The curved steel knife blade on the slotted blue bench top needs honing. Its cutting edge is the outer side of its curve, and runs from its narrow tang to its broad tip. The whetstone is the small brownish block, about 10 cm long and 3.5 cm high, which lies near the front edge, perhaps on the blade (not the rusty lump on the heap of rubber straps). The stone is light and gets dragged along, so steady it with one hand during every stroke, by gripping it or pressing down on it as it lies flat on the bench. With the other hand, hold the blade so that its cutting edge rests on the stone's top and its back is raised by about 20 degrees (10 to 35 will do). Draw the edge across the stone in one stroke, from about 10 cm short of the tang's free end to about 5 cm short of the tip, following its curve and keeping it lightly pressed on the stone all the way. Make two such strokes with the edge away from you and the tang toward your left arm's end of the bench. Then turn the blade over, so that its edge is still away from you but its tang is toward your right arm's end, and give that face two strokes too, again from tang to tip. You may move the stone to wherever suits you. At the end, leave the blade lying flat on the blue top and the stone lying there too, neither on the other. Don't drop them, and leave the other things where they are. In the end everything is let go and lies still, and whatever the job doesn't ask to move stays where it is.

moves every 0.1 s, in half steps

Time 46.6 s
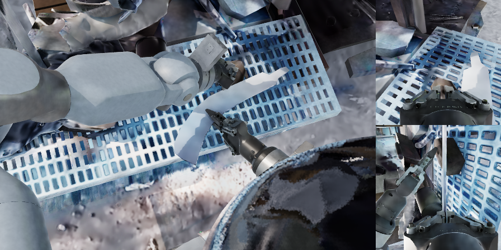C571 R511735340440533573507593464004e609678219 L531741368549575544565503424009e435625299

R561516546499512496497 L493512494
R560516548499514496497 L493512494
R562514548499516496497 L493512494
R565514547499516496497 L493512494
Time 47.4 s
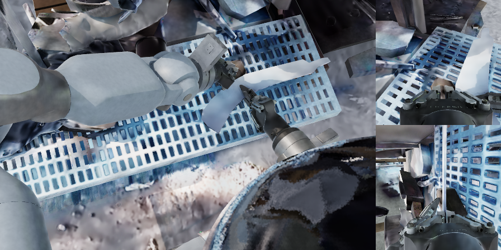C571 R532738356459536584506593464004e606680219 L531741368549575544565503424009e435625299

R566518543504524484497 L494512492
R565516537504524484497 L493512494
R571514530504526484497 L493512494
R575516523502528484497e489506503 L494512492
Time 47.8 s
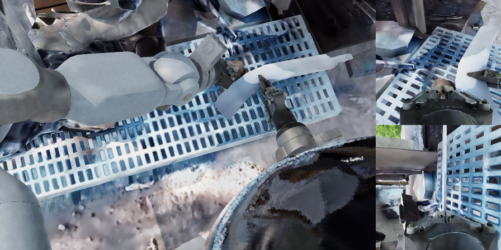C571 R545740363479536591510593465004e601682220 L531741368549575544565503424009e435625299

R570512515501526486497e497504505 L494512492
R564508516502524490497 L493512494
R556508516501518494497 L493512494
R545506517501514496497 L493512494
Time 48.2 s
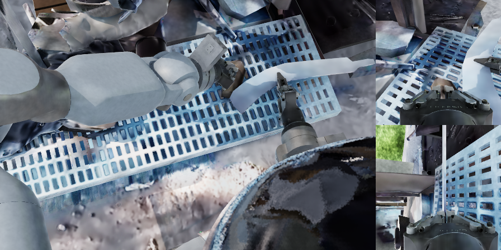C571 R556742365495536593510593465004e600683220 L531741368549575544565503424009e435625299

R530502514501508496497e511500515 L493512494
R508500508e513498514 L493512494
R501498504 L493512494
R503498505 L493512494
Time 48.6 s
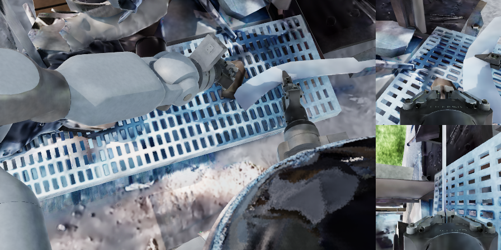C571 R559742366497536593510593464004e601683221 L531741368549575544565503424009e435625299

R503500505 L493512494
R501500504 L493512494
R501500502 L493512494
L493512494
L493512494
L493512494
L493512494
L493512494
L493512494
R502480490 L487492486
R503460478 L481474479
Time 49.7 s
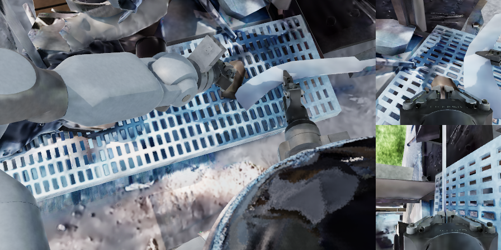C571 R559740365497536593511593464004e602682220 L528740366547576544565503424009e433623298

R484448447507490498497 L479436462496498501522
R466450421514478495497 L487400453492496500522
R437472414519462490497 L495386439485494501540
R420484424526454486497 L501390428482492500530
